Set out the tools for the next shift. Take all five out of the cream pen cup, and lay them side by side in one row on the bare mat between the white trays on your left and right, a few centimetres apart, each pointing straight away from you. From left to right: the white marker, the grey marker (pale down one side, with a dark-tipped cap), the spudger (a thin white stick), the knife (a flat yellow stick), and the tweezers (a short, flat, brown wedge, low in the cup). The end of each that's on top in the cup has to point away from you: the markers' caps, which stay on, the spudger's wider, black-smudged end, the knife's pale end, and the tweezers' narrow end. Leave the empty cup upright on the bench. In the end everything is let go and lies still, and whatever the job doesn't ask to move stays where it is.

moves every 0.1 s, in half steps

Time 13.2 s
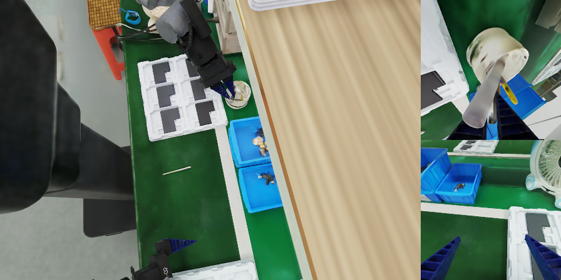C573 R491643219579556526531500405104e380568185 L515661339553577464585452524014e422586397

L500502502500500500486
L500502502500500500486
hold
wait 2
L496490487
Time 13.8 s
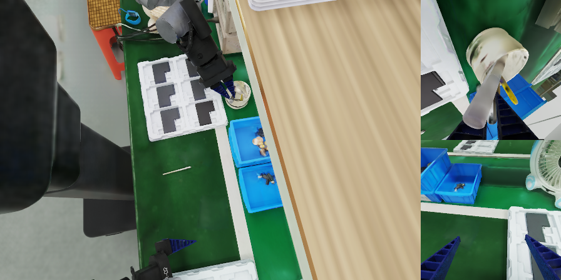C573 R491643219579556526531500405104e380568185 L514661339553577464585452524014e422586397

L494478477
L488454458
L484438449
L483434455
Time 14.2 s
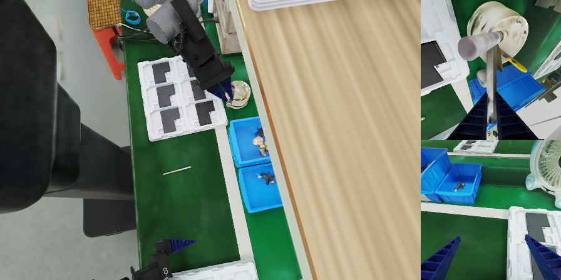C573 R491643219579556526531500405104e380568185 L512654333553577465585453524014e421586397

L485442469
L492466487
L499486494
hold
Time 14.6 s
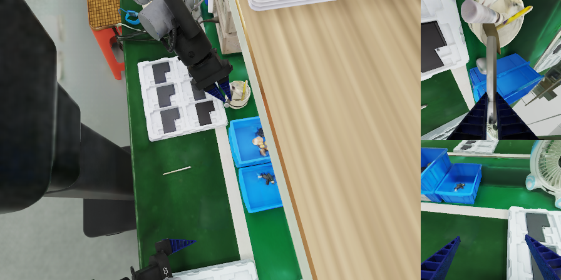C573 R491643219579556526531500405104e380568185 L510647329553577464585453524014e421585397

hold
hold
hold
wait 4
L479498495492490513504
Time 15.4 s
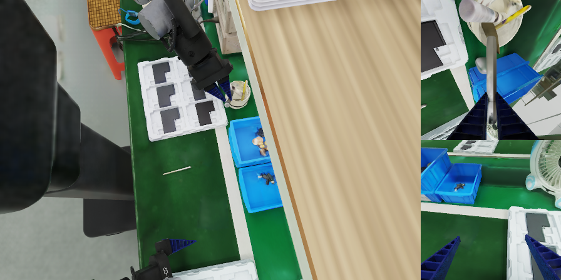C573 R491643219579556526531500405104e380568185 L509647329552577464585454526014e421585398

L457496489482480525500
L431492477473466544500
L409492471466454559500
L410498451468452564500
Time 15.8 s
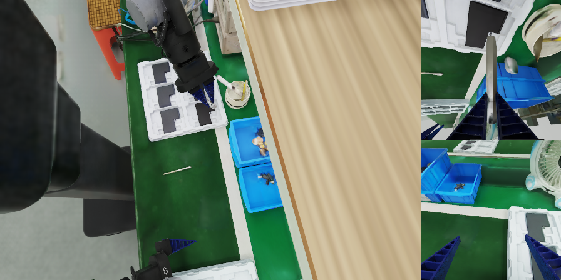C573 R491643219579556526531500405104e380568185 L496646325537584460584488552014e418586398

L418508440475450567500
L432520420485450569500e541558436
L441532410493450568500e554564413
L451552401506448566500
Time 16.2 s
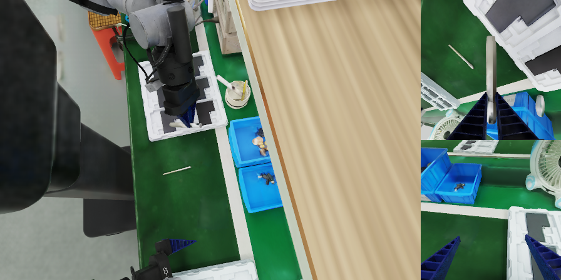C573 R491643219579556526531500405104e380568185 L480650310507590458550534580014e425596385

L459566400516448565500
L463574413528444555500
L466580436539442547500
L472574461531460531500
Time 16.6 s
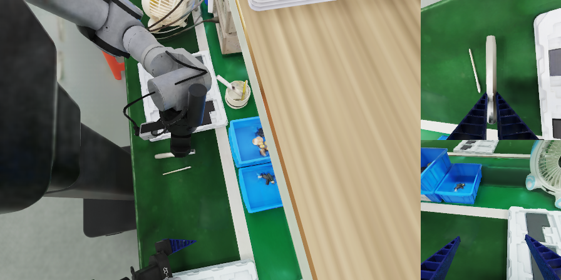C573 R491643219579556526531500405104e380568185 L472665292483595473495527596014e438604359

L484566485524474516500
L492542499515486508500
L496518497
L502506500500500500514
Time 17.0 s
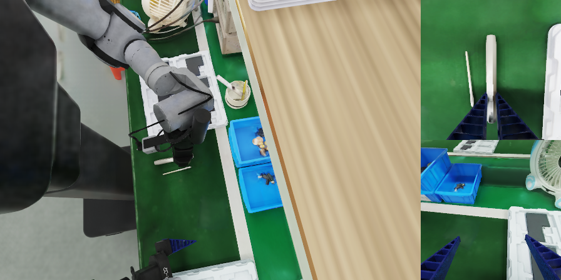C573 R491643219579556526531500405104e380568185 L470674290479596481482515597016e439605351

L500504500500500500511e493506493
L500502500500500500506e493506493
hold
hold
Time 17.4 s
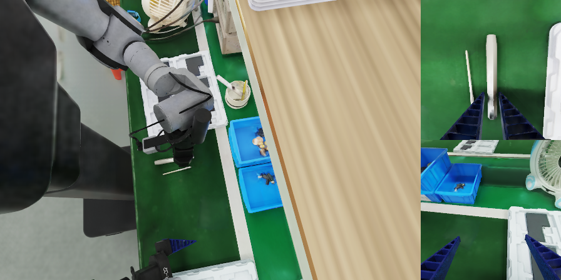C573 R491643219579556526531500405104e380568185 L470674290479596481482516597024e438606351

hold
L501490504500502500500
L505480507
L524466528498514486500
L537456548496526475500
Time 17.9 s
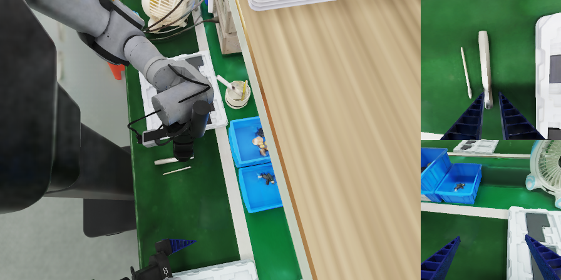C573 R491643219579556526531500405104e380568185 L473670294483597482491517598024e438605356

L552460571498538463500
L562466585501544454500
L563468591507540455500
L561468589509536457500
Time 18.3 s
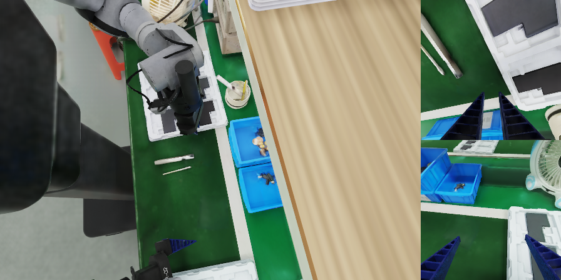C573 R491643219579556526531500405104e380568185 L484663310506599485521513597024e436600372

L563468591511528457500
L562470593514522462500
L563474591512514465500
L564478595507506469500e450482549
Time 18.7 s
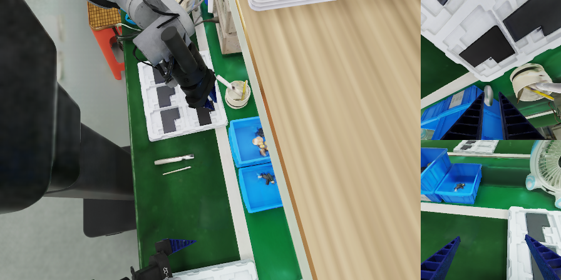C573 R491643219579556526531500405104e380568185 L500657332535593491540494591024e429592388

L556486596502500474500e445486540
L553490598498494477500
L538496579496492485500
L525500557495494491500
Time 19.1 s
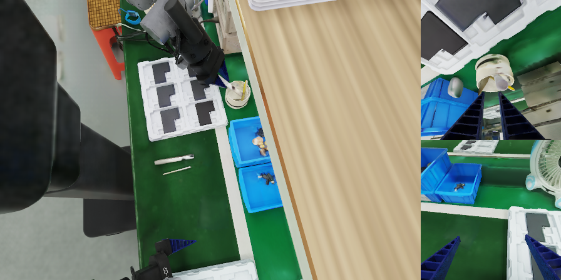C573 R491643219579556526531500405104e380568185 L510655349548587490537490593024e420589395

L512500526
L504500511
L500500498
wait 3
L511516498501498504500
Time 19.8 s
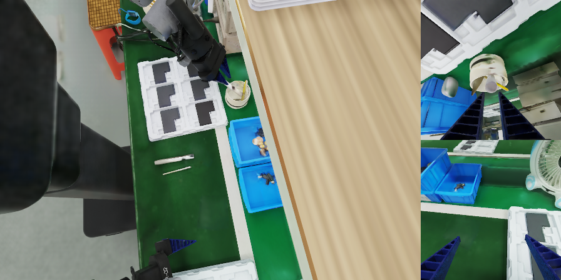C573 R491643219579556526531500405104e380568185 L511656351549587490535490593024e420588395

L521534495503498509500
L529548494505500509500
L531556495505498509500
L523542498
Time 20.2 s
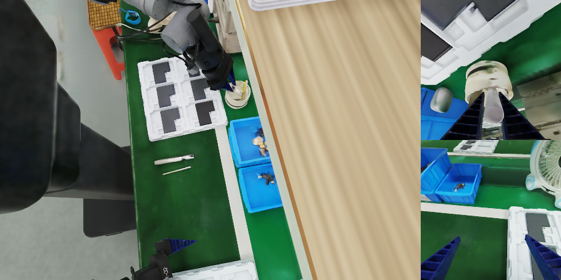C573 R491643219579556526531500405104e380568185 L516665350544590493535490593024e427592390

L514526500
L508514501500500500475
L504506499500502500475
L502502500500502500486
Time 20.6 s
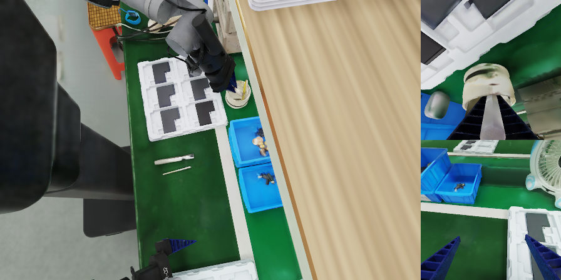C573 R491643219579556526531500405104e380568185 L518668350543590493535490593014e428593388

L500502500500500500486
L500500500500500500486
hold
L491492503
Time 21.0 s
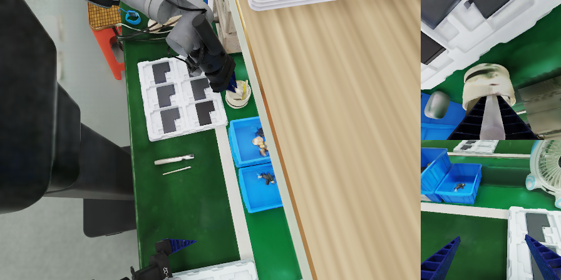C573 R491643219579556526531500405104e380568185 L517667350543590493535490593014e427592389

L483484505
L460456510
L443432515
L447430512
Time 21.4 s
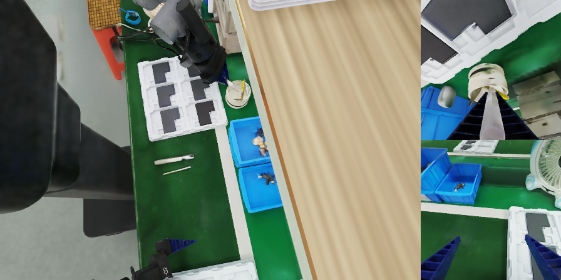C573 R491643219579556526531500405104e380568185 L510660353543590493535490593014e423589394

L456440509
L475466504e478492513
L494490499e490506498
hold
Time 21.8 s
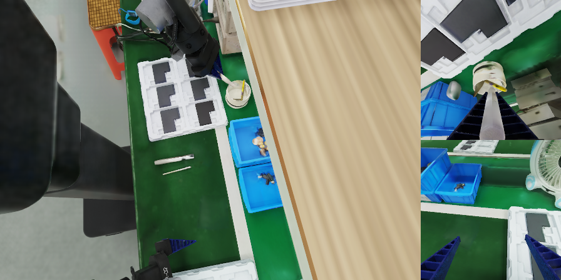C573 R491643219579556526531500405104e380568185 L504652354543590493535491593014e418586398

hold
hold
L484498483506518501504
L469500465514536502500
L445504437519562507500
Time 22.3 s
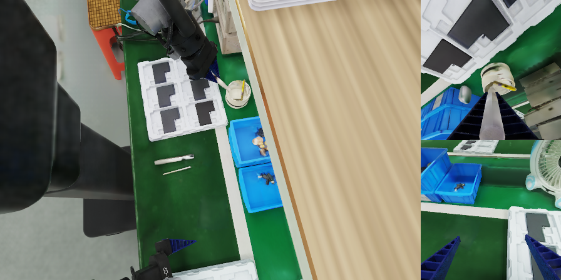C573 R491643219579556526531500405104e380568185 L500653349540591491553485583014e419585398

L430504418525582510500
L427504413522586512500
L429504414520588513500e545502483
L431506422516588515500e551508474
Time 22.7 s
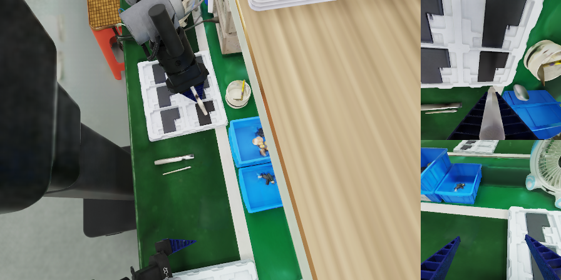C573 R491643219579556526531500405104e380568185 L486654334526596486591481538014e427583397

L433506423512586516500
L440508432509584518500
L442510434507586519500
L447514439503584519500
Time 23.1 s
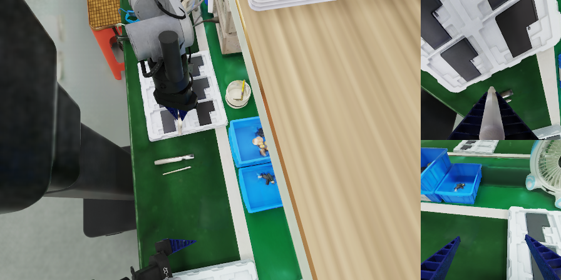C573 R491643219579556526531500405104e380568185 L470656316499599483593495465014e441584387

L449516441499584520500
L452520446497584520500e550518427
L456522446493582521500e547518418
L458524447488580522500
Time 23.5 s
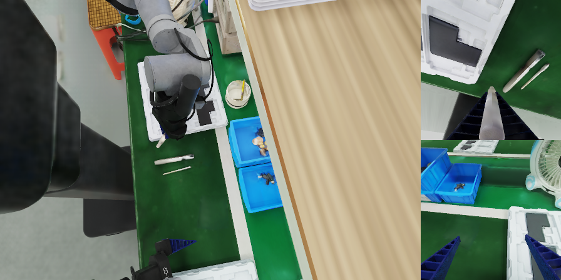C573 R491643219579556526531500405104e380568185 L459660303473595487553503415014e452587372

L465528452487578520500
L485538469492554515500
L504548486496532510500
L518552499499514506500
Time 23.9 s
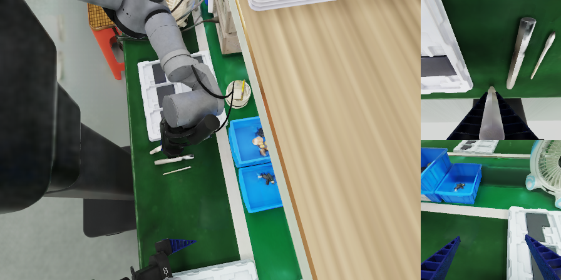C573 R491643219579556526531500405104e380568185 L457668297460592493518500402014e457589357

L524554504
L515540504
L504524503
L500512502500500500514
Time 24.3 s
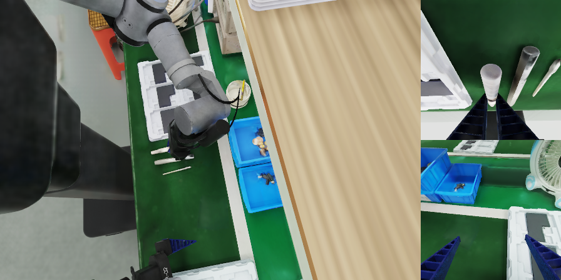C573 R491643219579556526531500405104e380568185 L460675298460591493518500402016e457590353

L498506502500500500511
L500504500500500500506
L500502500
hold
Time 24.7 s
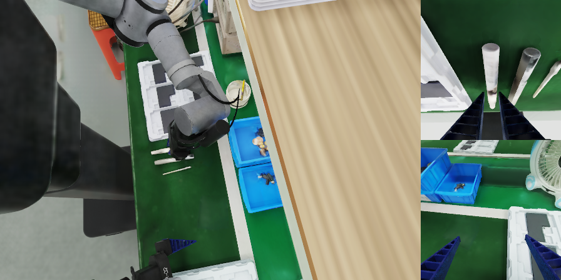C573 R491643219579556526531500405104e380568185 L460675298460591493517500402024e457590353

hold
L504488501
L508476501500500498500
L528454502507494481492
L541438507511488467492
